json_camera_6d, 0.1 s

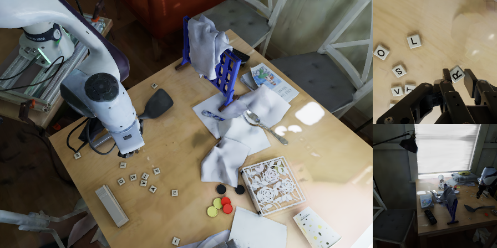R -166 76 812, 3 45 89, 32 -85 42, 25. Camera 820, 0 -45 -89
{"arm": {"position": [-0.166, 0.076, 0.812], "rotation": [-0.947, -0.273, 0.167, 0.319, -0.851, 0.417], "gripper": 0.025}}

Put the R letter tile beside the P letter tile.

{"arm": {"position": [-0.126, 0.097, 0.834], "rotation": [-0.999, -0.050, 0.022, 0.054, -0.895, 0.444], "gripper": 0.000}}
